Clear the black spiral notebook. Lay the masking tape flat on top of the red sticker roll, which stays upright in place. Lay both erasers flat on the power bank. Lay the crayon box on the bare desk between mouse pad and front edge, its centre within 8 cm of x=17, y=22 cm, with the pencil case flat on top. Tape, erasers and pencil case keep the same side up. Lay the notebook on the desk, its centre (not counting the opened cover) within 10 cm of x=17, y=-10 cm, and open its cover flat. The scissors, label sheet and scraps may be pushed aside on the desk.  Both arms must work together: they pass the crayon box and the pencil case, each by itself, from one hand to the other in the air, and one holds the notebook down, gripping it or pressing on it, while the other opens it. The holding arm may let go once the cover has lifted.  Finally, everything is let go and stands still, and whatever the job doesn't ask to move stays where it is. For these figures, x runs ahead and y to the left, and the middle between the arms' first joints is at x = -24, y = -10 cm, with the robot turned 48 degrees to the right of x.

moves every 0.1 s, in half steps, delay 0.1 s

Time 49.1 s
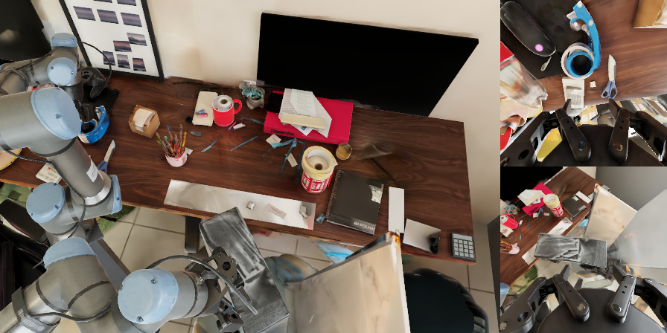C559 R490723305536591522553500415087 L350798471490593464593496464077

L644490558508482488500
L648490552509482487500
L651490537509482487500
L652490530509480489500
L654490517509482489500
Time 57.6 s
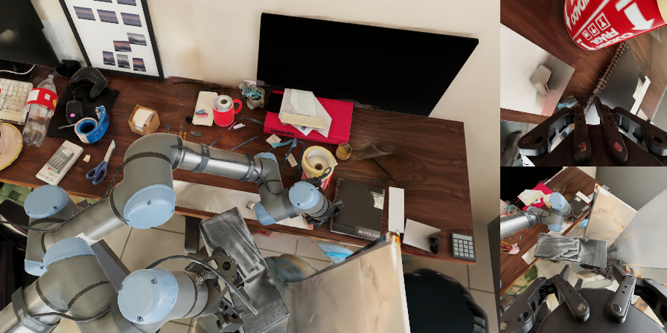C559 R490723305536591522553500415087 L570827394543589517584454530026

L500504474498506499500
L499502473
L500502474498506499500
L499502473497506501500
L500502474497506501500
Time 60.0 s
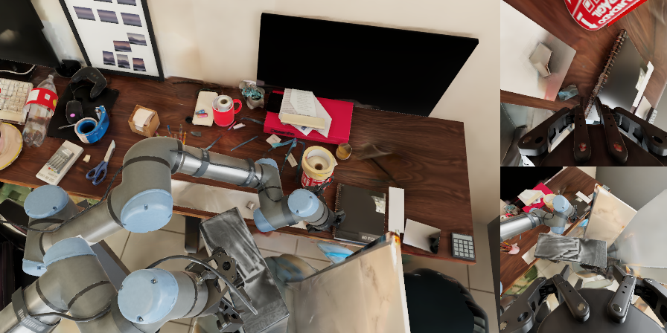C559 R490723305536591522553500415087 L571827385545589513585454524026

L500502471499506502500
L501500472499506502500
L501502469500506500500
L500502474
L502502479498506499500
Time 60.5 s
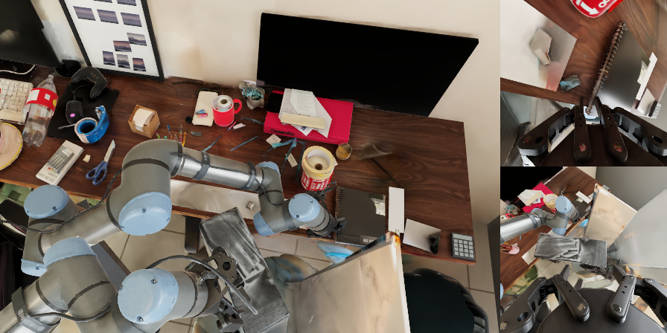C559 R490723305536591522553500415087 L571827380544589511586454521025

L502492487
L502480489
L501466496
L502452497
L502464497
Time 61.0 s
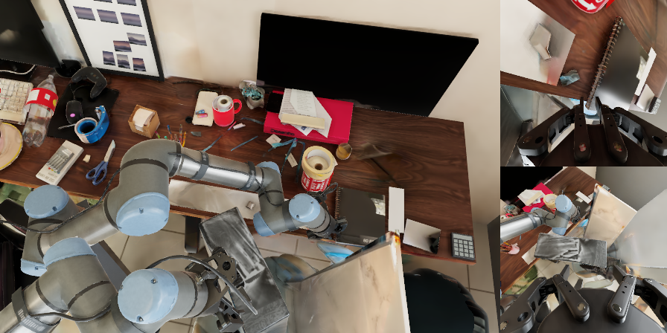C559 R490723305536591522553500415087 L570824378544589510587455520025

L502480497
L504494498
L504494498
L504494498
L502494497
L502496497
L502496497
L501496498
hold
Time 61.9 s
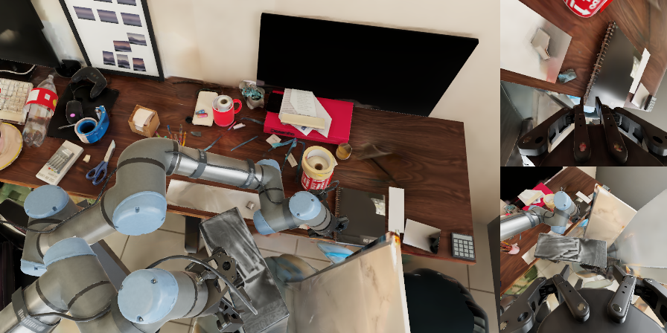C559 R490723305536591522553500415087 L571821377545589510587454520025

hold
hold
hold
L508502517502518501500
L515504536502534501500
L520508549500546500500
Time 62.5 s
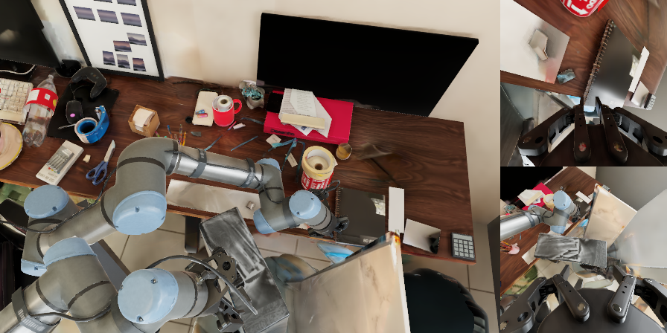C559 R490723305536591522553500415087 L572820378545589507588454514025

L517518547500542500500
L512526529500526500500
L506534513500510500500
L503534502
L506528502
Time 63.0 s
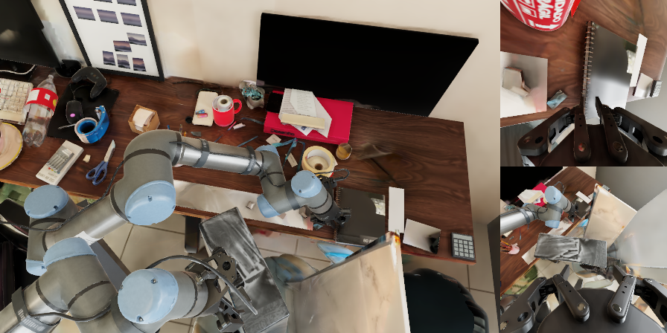C559 R490723305536591522553500415087 L575824385546589497588453494025

L503522499
L502514497
L499510490
L497510483
L496508481
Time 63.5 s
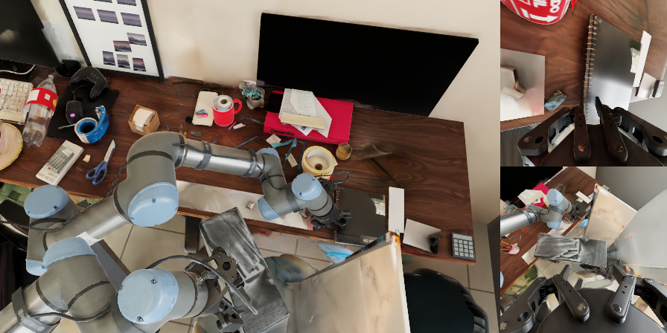C559 R490723305536591522553500415087 L575826384547588497588453494025

L494508480
L496506481
L495504478
L496502481
L496502481
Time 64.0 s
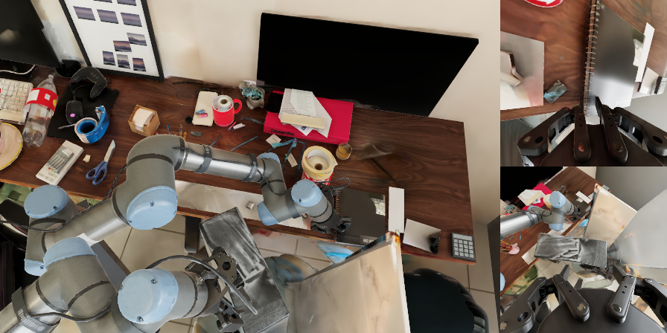C559 R490723305536591522553500415087 L575827379546589497588454494025

L498496489
L498490492
L497482483499508497513
L494476472500516493513
L493484460498526489528
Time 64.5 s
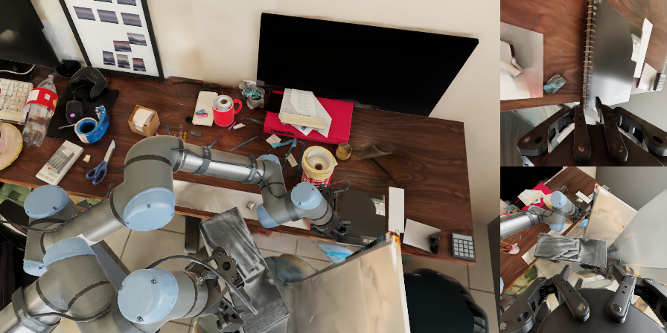C559 R490723305536591522553500415087 L574825376547588495588453492032

L494494455499528487517
L496502469498518492515
L498502489501506496500
hold
hold
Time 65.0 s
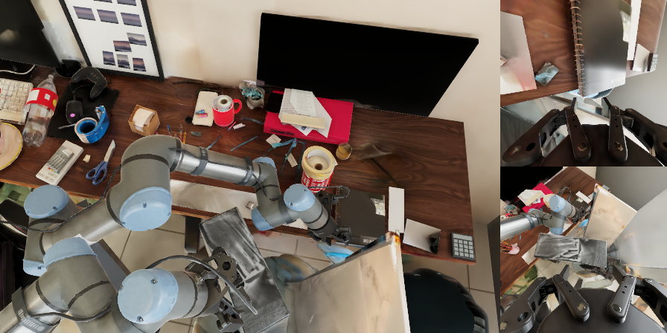C559 R490723305536591522553500415087 L573823369552585488583447481054

hold
hold
L500486507501498503500
L500474514
L503478543501488506483
L504494570502482508483
